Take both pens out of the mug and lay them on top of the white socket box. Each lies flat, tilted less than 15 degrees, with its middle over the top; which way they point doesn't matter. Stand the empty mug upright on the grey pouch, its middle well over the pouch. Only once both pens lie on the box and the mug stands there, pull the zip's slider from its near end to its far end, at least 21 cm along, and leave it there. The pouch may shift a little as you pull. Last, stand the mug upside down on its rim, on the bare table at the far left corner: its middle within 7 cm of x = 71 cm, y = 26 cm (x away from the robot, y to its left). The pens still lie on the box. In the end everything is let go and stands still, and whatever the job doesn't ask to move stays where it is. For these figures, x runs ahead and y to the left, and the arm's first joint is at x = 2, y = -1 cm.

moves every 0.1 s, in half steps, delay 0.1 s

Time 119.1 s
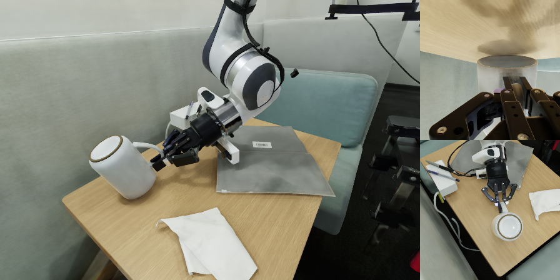C531 R464576341420542457546499411015e561446328

R501550511509504487490e483530462
R505560512511504484490e481534457
R508568512513504482490
R511576512514506480490
R511576512511506484490
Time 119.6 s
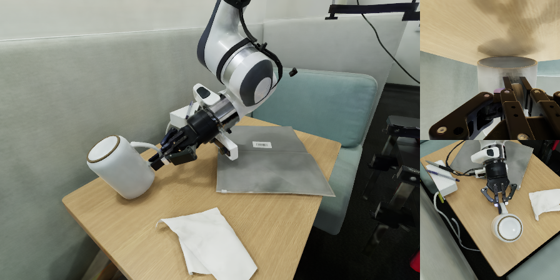C531 R463576342422547458547498412015e560446323

R511570509510504488490
R508562509508504491490
R506556508507504492490
R505552507507504495490
R505548507507504495490
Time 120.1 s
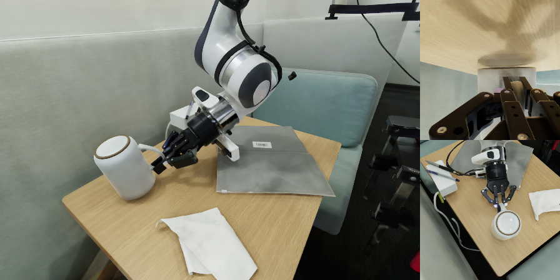C531 R464580342424551460546498411015e559447321

R503542505505504497490
R500528503
R499512502
R499508502
R502508501
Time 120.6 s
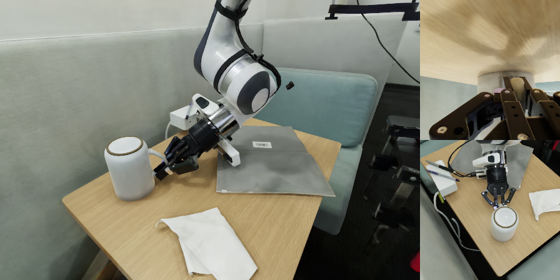C531 R464584343424553462544499410015e558450321

R502508501
R502508501503500500531
R502508501503500500531
R502508501502498501530
R497496497500498503521
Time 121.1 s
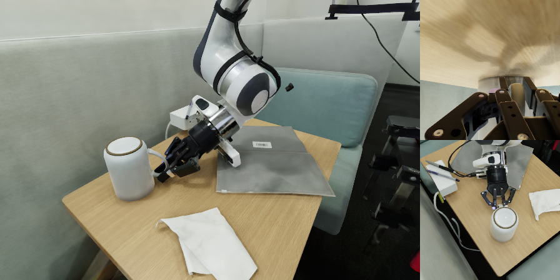C531 R465586343425555462544499410029e558451320

R496486502499500504512
R496482502
R497484503
R499486502
R500486500
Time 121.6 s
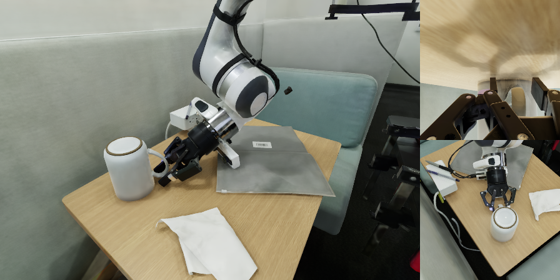C531 R464587343425554462545500410045e558452320

R501486498
R501488498
R504490498
R507494498
R521486503
